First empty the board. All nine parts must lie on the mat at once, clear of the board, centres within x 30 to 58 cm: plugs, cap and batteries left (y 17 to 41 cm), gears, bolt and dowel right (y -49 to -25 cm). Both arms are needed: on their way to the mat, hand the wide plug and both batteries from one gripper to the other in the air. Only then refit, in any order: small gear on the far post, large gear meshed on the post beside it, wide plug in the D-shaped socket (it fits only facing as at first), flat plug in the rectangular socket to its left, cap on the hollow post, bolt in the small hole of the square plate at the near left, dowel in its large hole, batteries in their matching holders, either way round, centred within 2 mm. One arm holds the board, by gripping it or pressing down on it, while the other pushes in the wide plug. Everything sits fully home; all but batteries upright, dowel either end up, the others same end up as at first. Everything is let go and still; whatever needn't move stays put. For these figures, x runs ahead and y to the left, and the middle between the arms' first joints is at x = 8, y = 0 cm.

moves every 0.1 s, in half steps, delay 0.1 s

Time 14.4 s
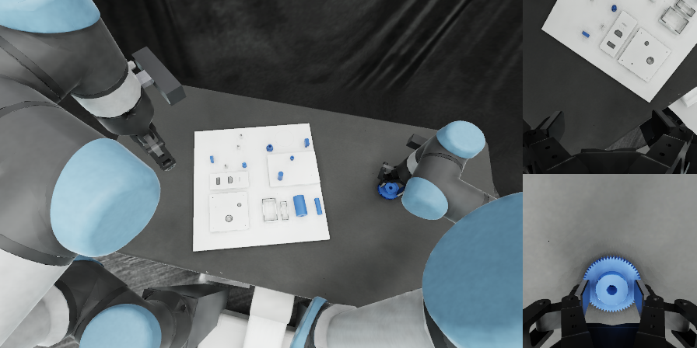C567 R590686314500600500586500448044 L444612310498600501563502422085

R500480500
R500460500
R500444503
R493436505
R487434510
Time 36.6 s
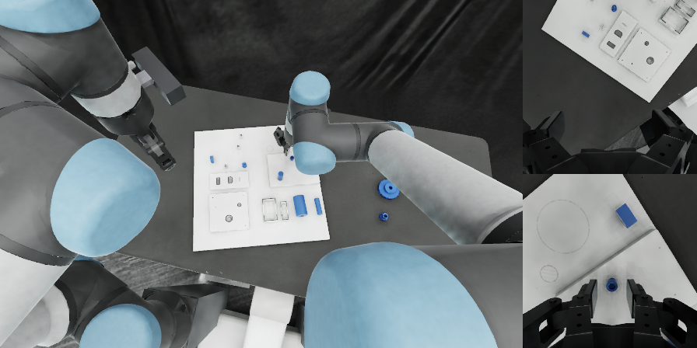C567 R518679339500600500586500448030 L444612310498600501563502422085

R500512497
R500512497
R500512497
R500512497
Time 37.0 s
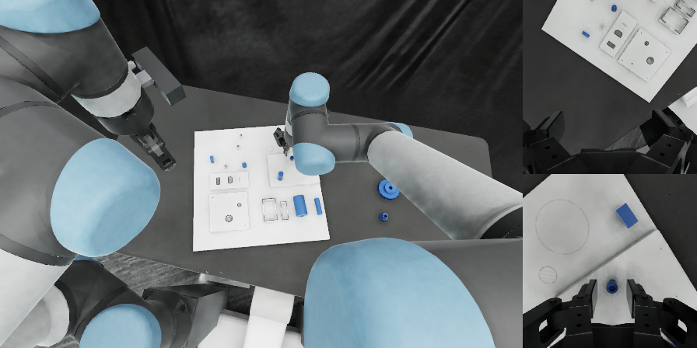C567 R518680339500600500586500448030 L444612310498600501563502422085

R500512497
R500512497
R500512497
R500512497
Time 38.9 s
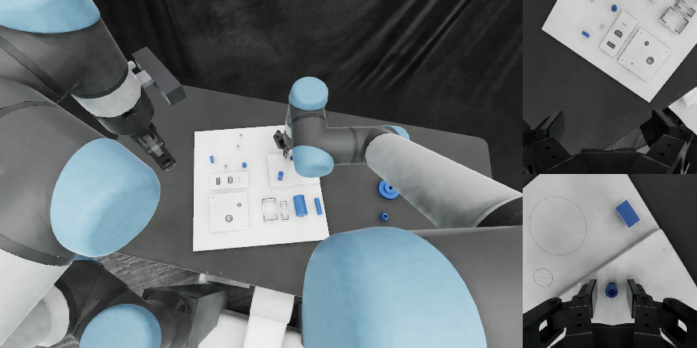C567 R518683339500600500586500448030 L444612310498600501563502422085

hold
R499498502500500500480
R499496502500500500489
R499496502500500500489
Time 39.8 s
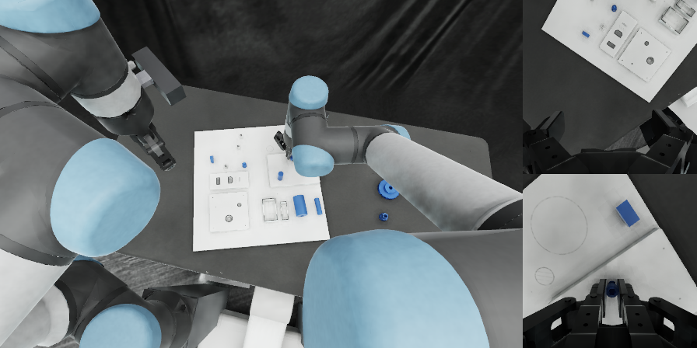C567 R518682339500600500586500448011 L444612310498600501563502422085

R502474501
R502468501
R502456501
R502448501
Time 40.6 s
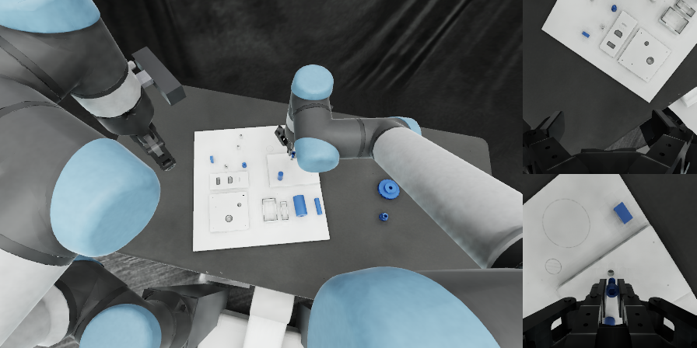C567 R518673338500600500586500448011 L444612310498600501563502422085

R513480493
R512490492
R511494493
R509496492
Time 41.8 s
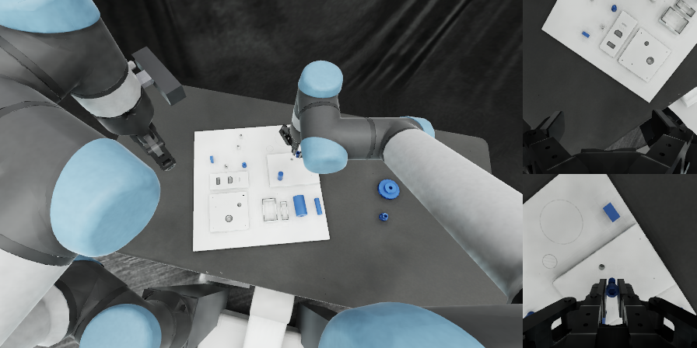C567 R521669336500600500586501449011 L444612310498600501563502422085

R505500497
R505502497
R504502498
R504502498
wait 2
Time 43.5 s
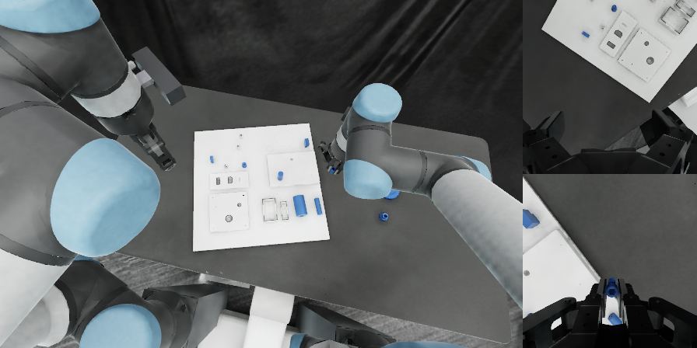C567 R547670322499600500586501448011 L444612310498600501563502422085

R642528347
R632538321
R611544312
R593550306
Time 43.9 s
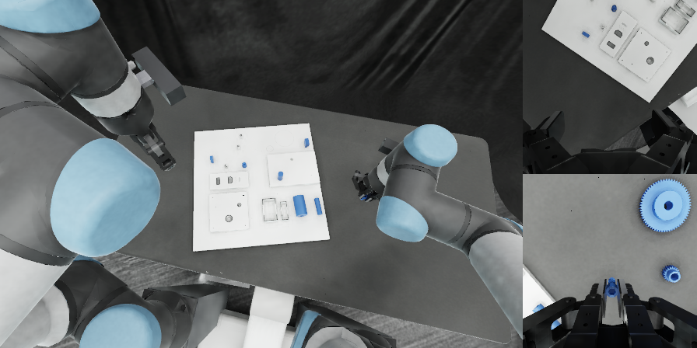C567 R567674302499600500586501448011 L444612310498600501563502422085

R570550318
R545542357
R525530405
R511518445
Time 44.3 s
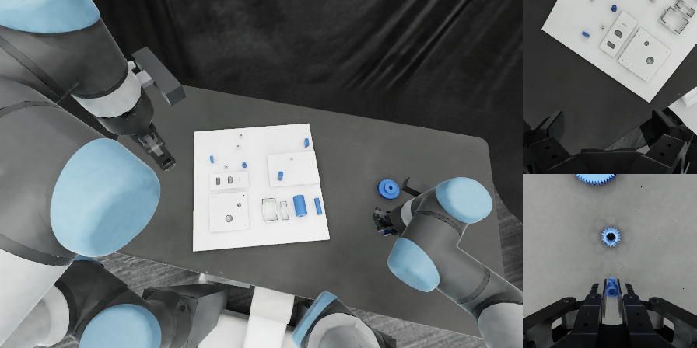C567 R576679280499600500586501448011 L444612310498600501563502422085

R505510471
R501504486
R501502493
hold
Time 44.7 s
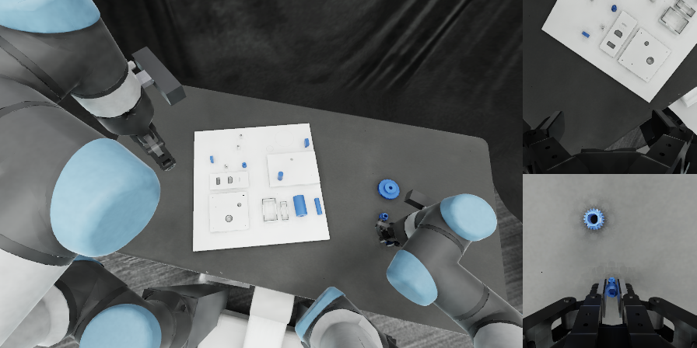C567 R577681275499600500586501448011 L444612310498600501563502422085

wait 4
R500502500
R499504502
R499506502
R499508502
R499508502
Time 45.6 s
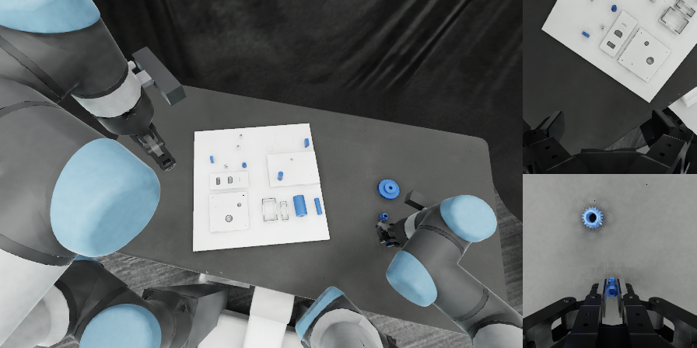C567 R578681275499600500586501448011 L444612310498600501563502422085

R500510500
R500510500
R500510500
R500510500
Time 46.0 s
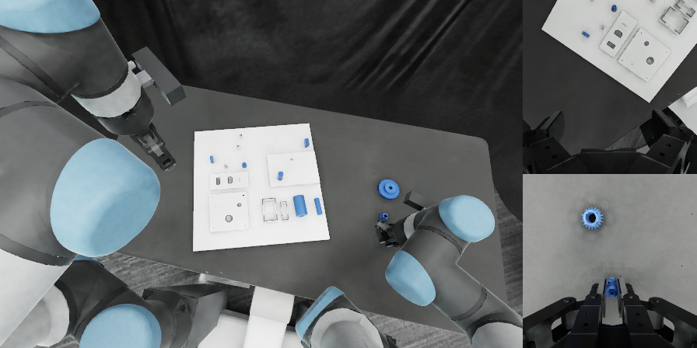C567 R578682275499600500586501448011 L444612310498600501563502422085

R500508500
R500508500
R500506500
R500506500
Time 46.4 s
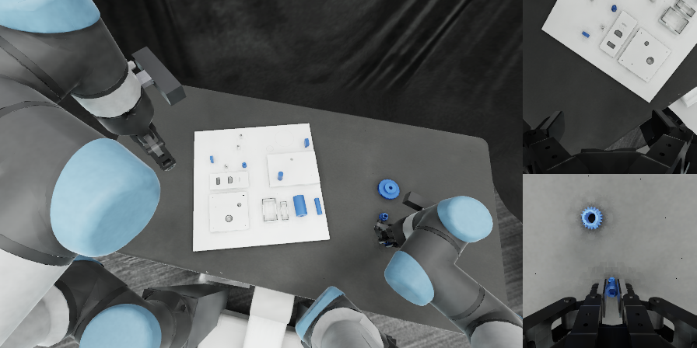C567 R578683275499600500586501448011 L444612310498600501563502422085

R500506500
R500504500
R500504500
hold
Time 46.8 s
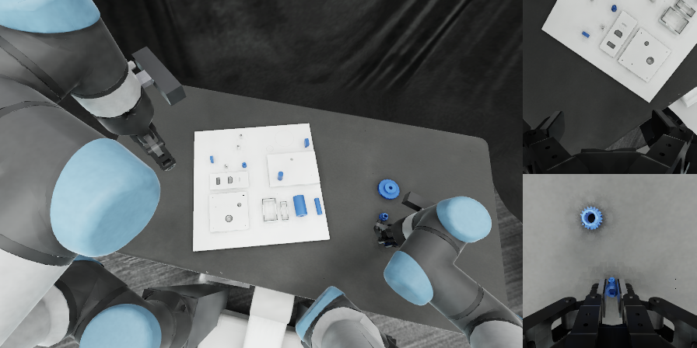C567 R578684275499600500586501448011 L444612310498600501563502422085

hold
hold
hold
hold
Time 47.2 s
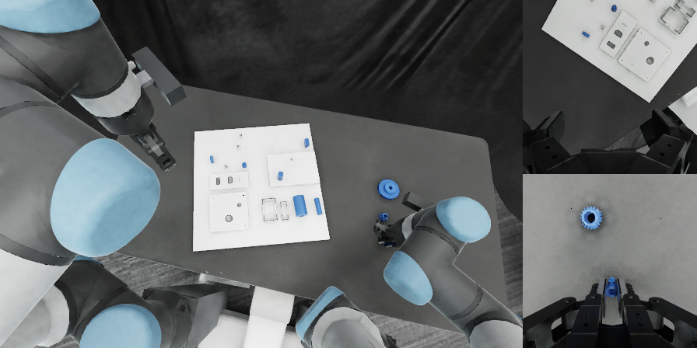C567 R578684275499600500586501448011 L444612310498600501563502422085

hold
R500500500498500499517
R500498500498500499517
R500498500498500499517
R500498500500500500517
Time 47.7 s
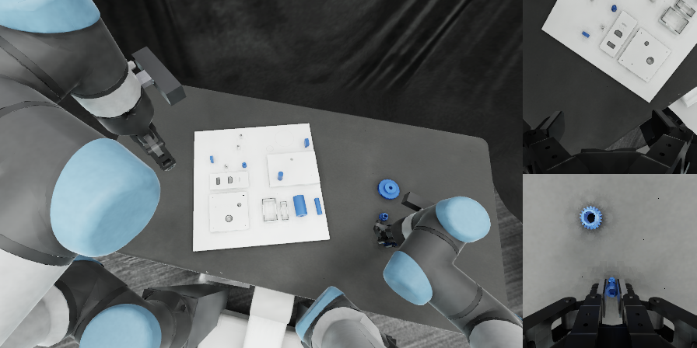C567 R578684275500600500586500448013 L444612310498600501563502422085

R499498502500500500514
hold
R500488503
R500478503
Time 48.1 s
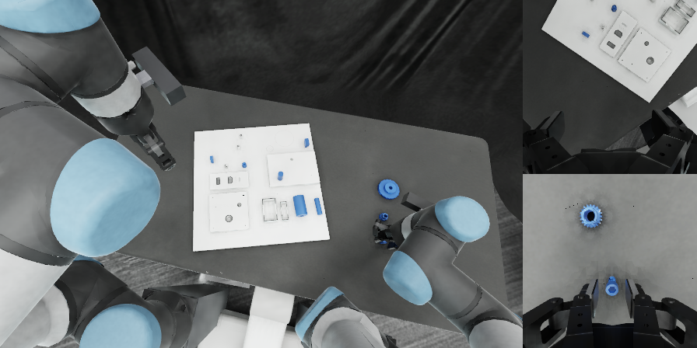C567 R577684275500600499586500448028 L444612310498600501563502422085

R500460503
R500446503
R492440507
R486438512
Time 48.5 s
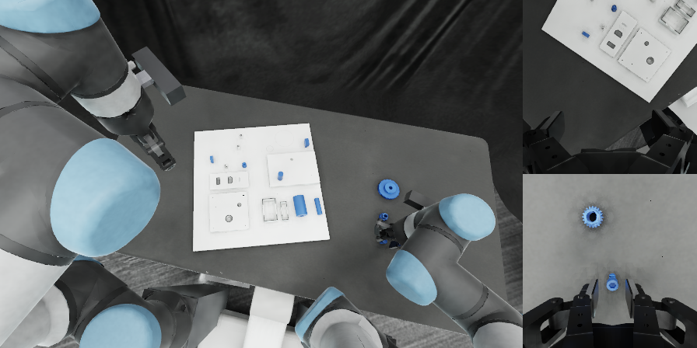C567 R577680275500600499586500448028 L444612310498600501563502422085

R478444518
R473452522
R476466517
R483478515
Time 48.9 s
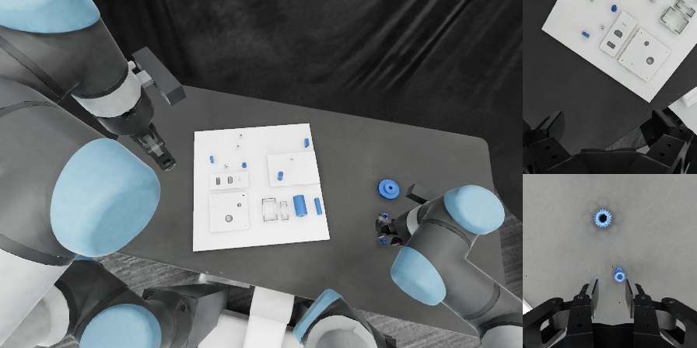C567 R575674276500600499586500448028 L444612310498600501563502422085

R491488508
R495492506
R498496503
R500496503
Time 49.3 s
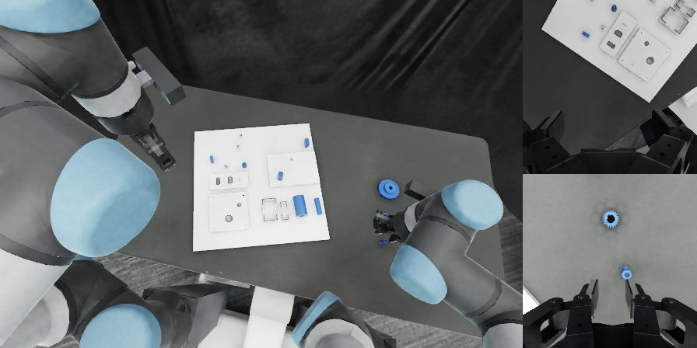C567 R573672278500600499586500448028 L444612310498600501563502422085

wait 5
R497500508
R486494527
R467488558
R441482596
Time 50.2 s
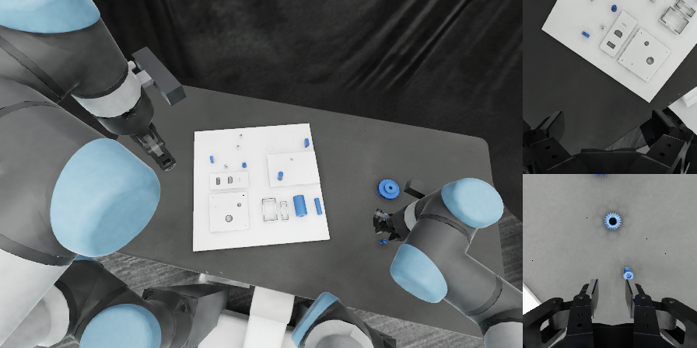C567 R573671279500600500586500448028 L444612310498600501563502422085

R406480632
R368482660
R324486677
R351494640
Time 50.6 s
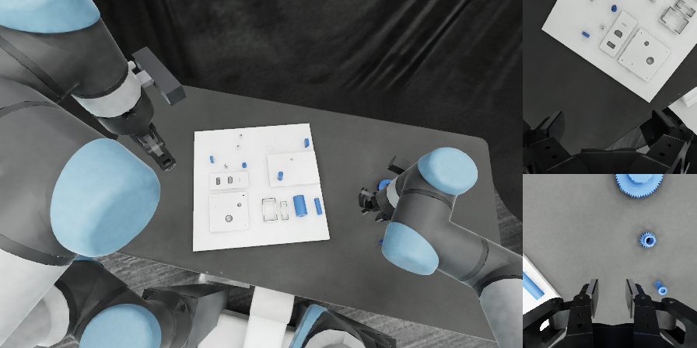C567 R563668293500600500586500448028 L444612310498600501563502422085

R321502636
R295510626
R266518618
R311516587
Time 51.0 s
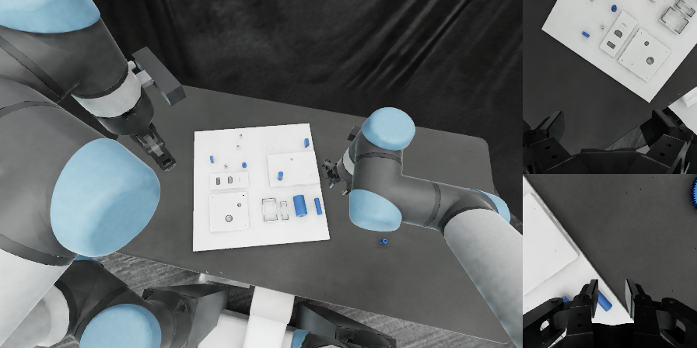C567 R542668311500600500586500448028 L444612310498600501563502422085

R309520570
R328522550
R356520536
R397516523
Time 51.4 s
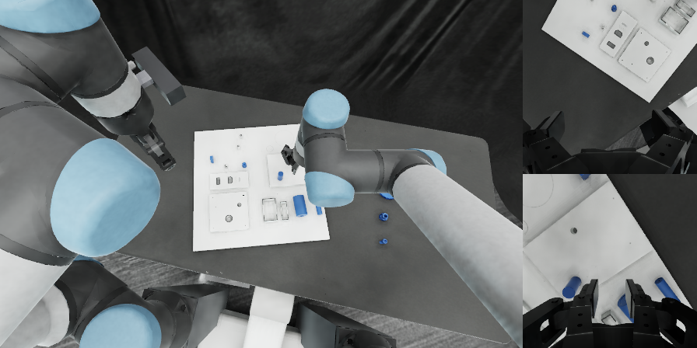C567 R519670321500600500586500448028 L444612310498600501563502422085

R436512513
R467510507
R483506502
R493506499
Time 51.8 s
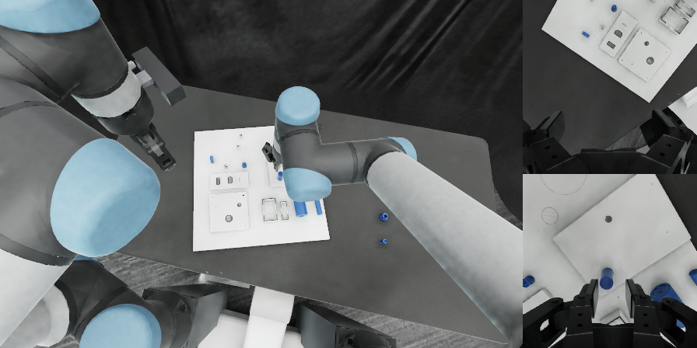C567 R509671323500600500586500448028 L444612310498600501563502422085

hold
R504502498
R506500499
R507500498
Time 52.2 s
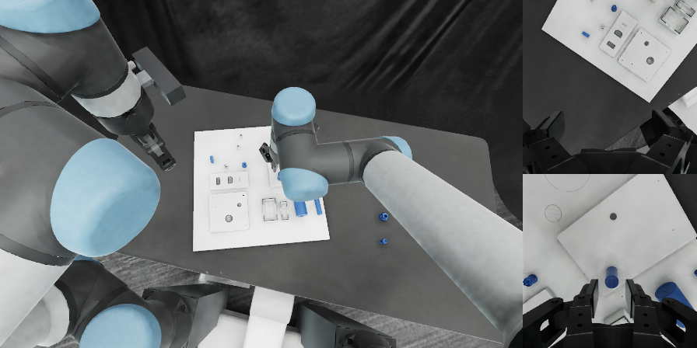C567 R508672323500600500586500448028 L444612310498600501563502422085

R507500498
R507500498
R504498498
hold
hold
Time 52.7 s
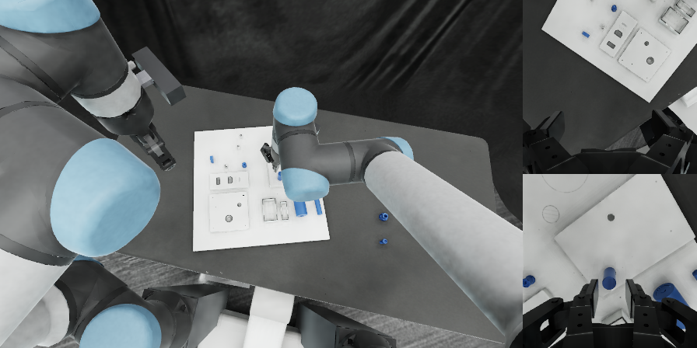C567 R509672323500600500586500448028 L444612310498600501563502422085

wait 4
R500502500
R499504502
R499506502
R499508502
R499510502
R498512499
R498514499
R498514499
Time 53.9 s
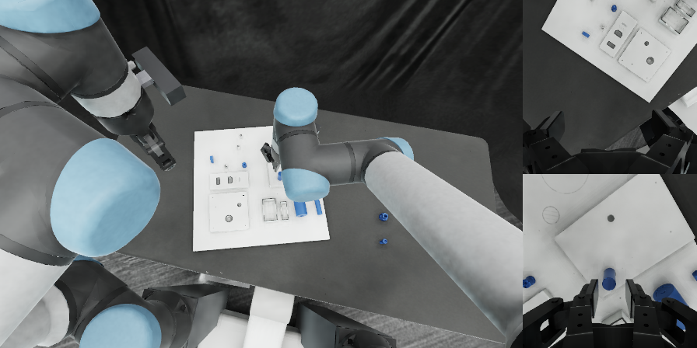C567 R509672323500600500586500448028 L444612310498600501563502422085

R498514499
R497514500
R497514500
R497514500
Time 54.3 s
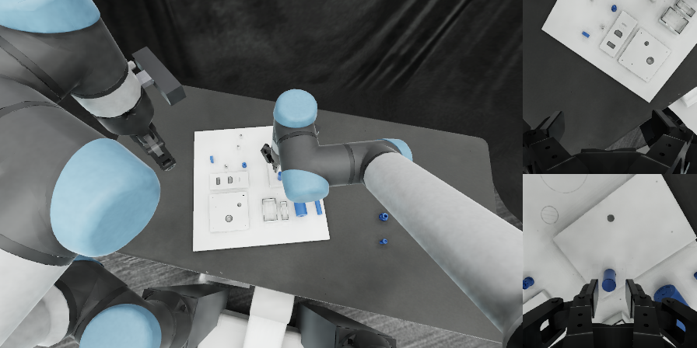C567 R509673323500600500586500448028 L444612310498600501563502422085

R498514499
R498514499
R498514499
R498512499
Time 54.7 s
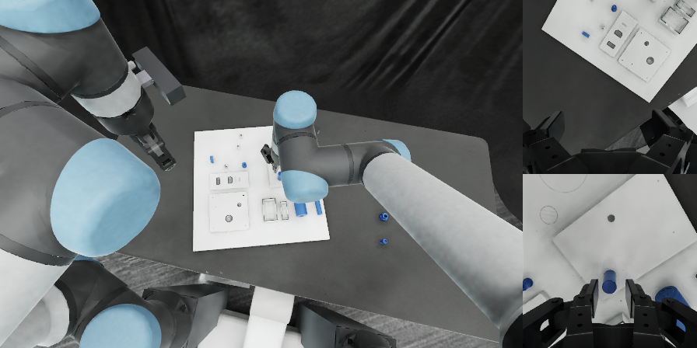C567 R509674323500600500586500448028 L444612310498600501563502422085

R497512500
R497514500
R497514500
R498514499
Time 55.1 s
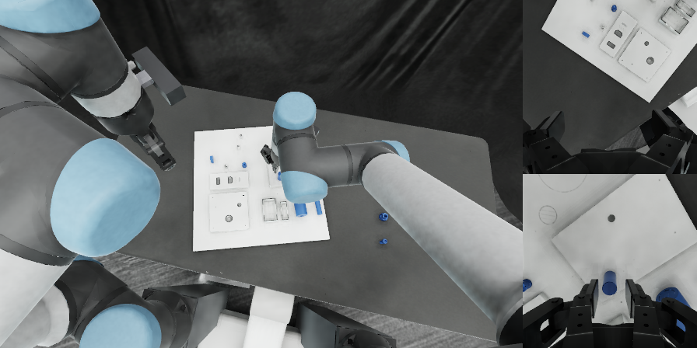C567 R509675323500600500586500448028 L444612310498600501563502422085

R498514499
R498514499
R498514499
R498514499
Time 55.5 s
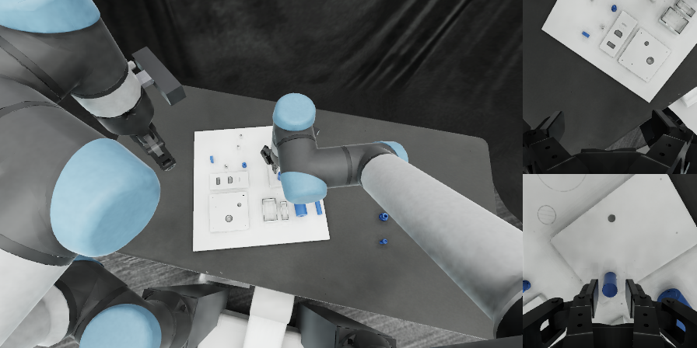C567 R509676323500600500586500448028 L444612310498600501563502422085

R497514500
R497514500
R497514500
R498514499
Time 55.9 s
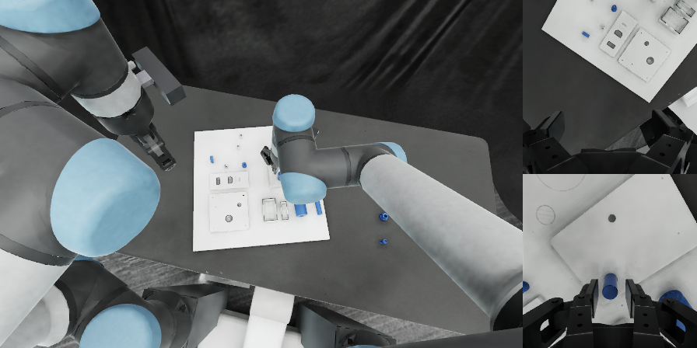C567 R509677324500600500586500448028 L444612310498600501563502422085

R498514499
R497514498
R497514498
R498514499
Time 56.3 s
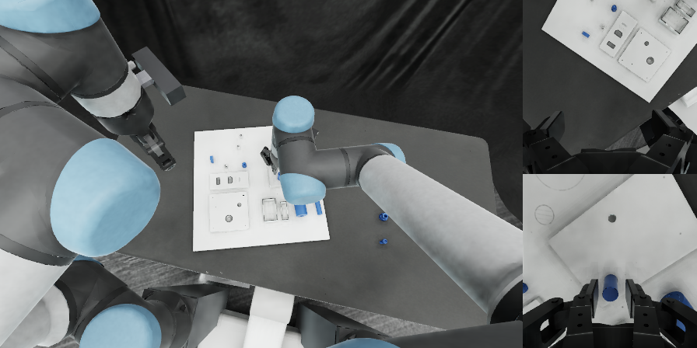C567 R509678324500600500586500448028 L444612310498600501563502422085

R498514499
R497514500
R497512500
R497512500
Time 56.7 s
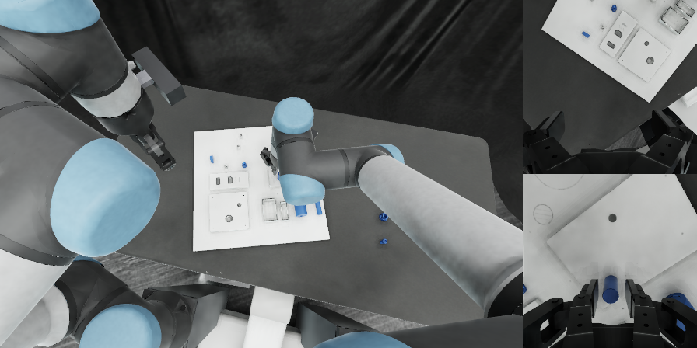C567 R509679324500600500586500448028 L444612310498600501563502422085

R498512499
R498514499
R498512499
R498512499
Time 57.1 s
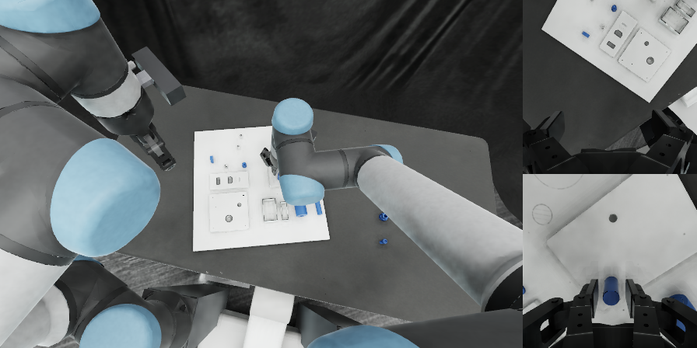C567 R509680324500600500586500448028 L444612310498600501563502422085

R498508499
R498508499
R498506499
R498506499
R498506499
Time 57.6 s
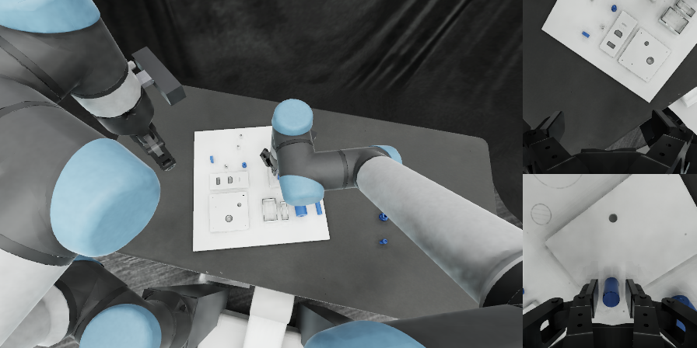C567 R509680324500600500586500448028 L444612310498600501563502422085

R498504499
hold
hold
hold
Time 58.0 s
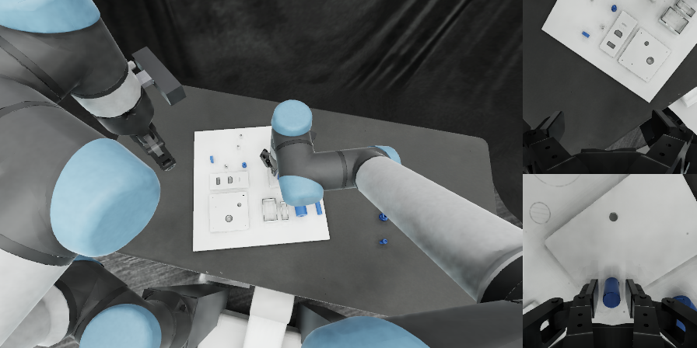C567 R508681323500600500586500448028 L444612310498600501563502422085

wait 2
R500498500500500500472
R500498500500500500472
R500498500500500500472
hold
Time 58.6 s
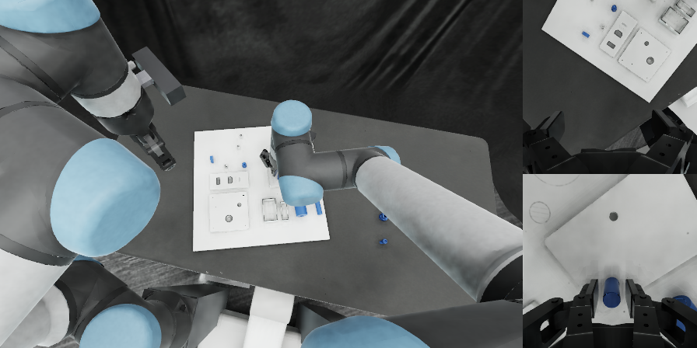C567 R508681323500600500586500448023 L444612310498600501563502422085

R500498500500500500482
R500496500500500500485
R500496500500500500485
R500494500500500500485
R499490502
R499486502
